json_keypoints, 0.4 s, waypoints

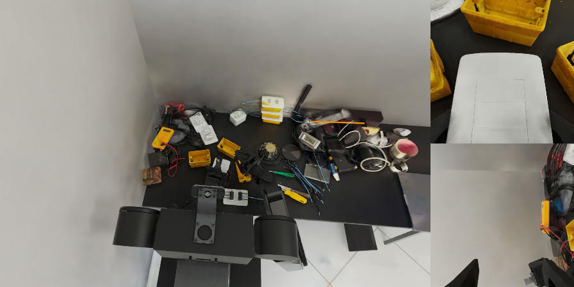R 403 -96 226, 65 76 4, 5 0 -100, 54. L 405 -21 56, 74 -16 -65, -21 -98 0, 80. Camera -173 -35 1221, 53 3 -85, 7 -100 1
{"right": {"points": [324.6, -187.3, 221.5, 400.5, -96.1, 262.6, 404.5, -96.1, 188.9]}, "left": {"points": [316.4, -0.8, 134.6, 394.4, -69.5, 56.5, 415.9, 28.4, 56.1]}}

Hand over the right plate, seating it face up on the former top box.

{"right": {"points": [324.8, -187.2, 221.7, 400.7, -96.0, 263.5, 404.8, -96.0, 188.5]}, "left": {"points": [319.2, -0.5, 126.9, 398.6, -61.8, 48.5, 416.9, 21.5, 48.2]}}
